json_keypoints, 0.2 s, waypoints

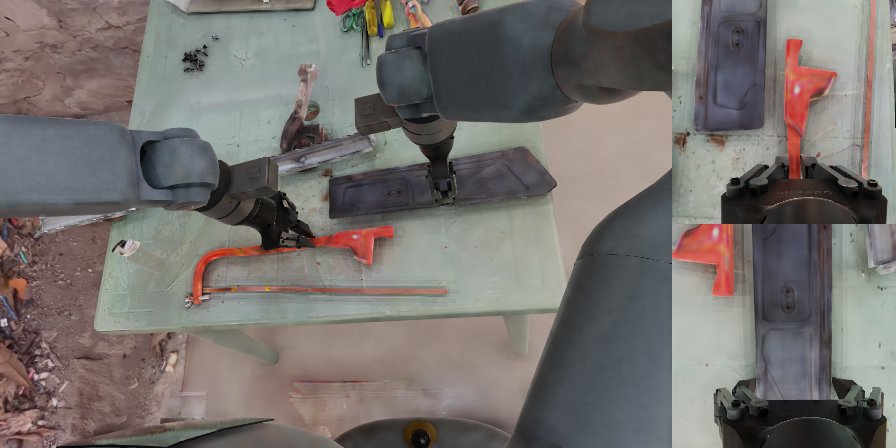R 503 -145 28, 1 -1 -100, 100 1 1, 82. L 426 85 28, 0 -24 -97, -100 -1 0, 14. Camera 93 -213 859, 38 27 -88, 0 -96 -29
{"right": {"points": [502.6, -144.0, 148.2, 452.2, -145.3, 27.9, 554.5, -144.4, 28.5]}, "left": {"points": [425.4, 114.0, 144.7, 408.7, 84.5, 28.4, 442.6, 84.9, 28.3]}}

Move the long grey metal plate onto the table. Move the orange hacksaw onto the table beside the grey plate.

{"right": {"points": [502.0, -128.5, 144.0, 472.1, -129.3, 23.9, 532.8, -128.7, 24.1]}, "left": {"points": [426.5, 116.6, 139.5, 417.2, 87.6, 23.0, 437.2, 87.9, 23.1]}}
